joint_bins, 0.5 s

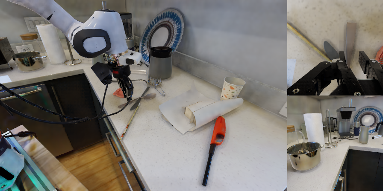R joints -15 -2 -11 -140 0 146 -1, 464 -226 46, 12 -6 -99, 42 91 -1, 30. Camera 67 -597 405, 68 48 -55, 57 -82 0

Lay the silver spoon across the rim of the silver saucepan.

128 137 128 126 131 139 126 89
